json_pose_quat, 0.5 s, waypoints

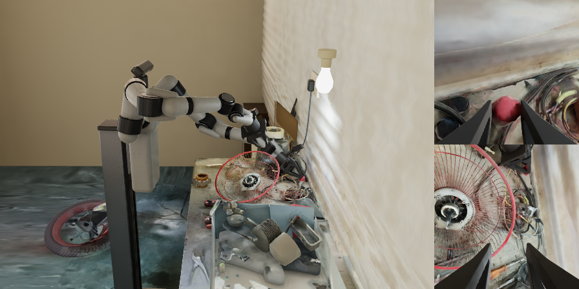R 497 -120 251, 41 40 -82, 91 -10 41, 34. L 676 45 42, 75 -42 -52, -30 -90 30, 27. Camera 475 -1756 837, -9 94 -34, 100 10 0
{"right": {"position": [0.497, -0.120, 0.251], "rotation": [0.001, 0.678, 0.669, 0.303], "gripper": 0.034}, "left": {"position": [0.676, 0.045, 0.042], "rotation": [0.208, 0.868, -0.065, 0.446], "gripper": 0.027}}

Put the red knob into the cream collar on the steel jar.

{"right": {"rotation": [0.001, 0.679, 0.669, 0.302]}, "left": {"position": [0.655, 0.074, 0.161], "rotation": [0.205, 0.879, -0.115, 0.415], "gripper": 0.018}}
